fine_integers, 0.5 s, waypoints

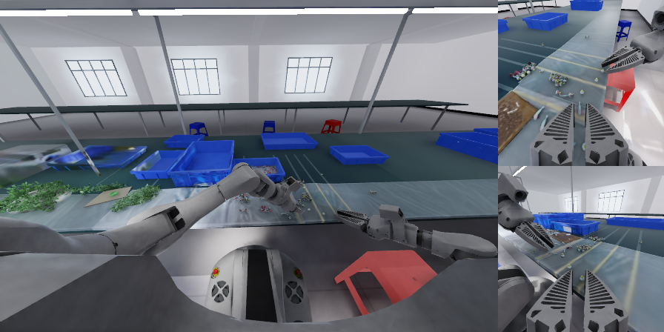R 220 -390 27, 71 60 -38, 64 -77 -1, 27. L 249 -210 33, 28 -65 -71, -92 -39 0, 26. Base. Camera -239 26 568, 86 2 -51, 1 -100 -1
21999,-38981,2656,-21871,-7922,-14685,2715,24931,-20976,3317,21411,-14140,8883,2552,0,0,0

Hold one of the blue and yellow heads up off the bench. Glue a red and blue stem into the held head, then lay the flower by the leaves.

22378,-39155,2249,-21817,-7860,-14709,2770,25063,-21210,2978,21420,-14127,8879,2491,-24,0,0
